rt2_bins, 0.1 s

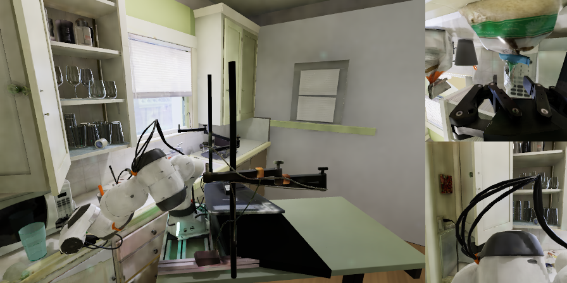R 518 -1 114, 45 -88 -16, 89 45 2, 58. Camera -94 1001 715, -7 -97 -23, -100 8 0

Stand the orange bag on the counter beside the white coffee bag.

0 128 128 128 128 128 128 86
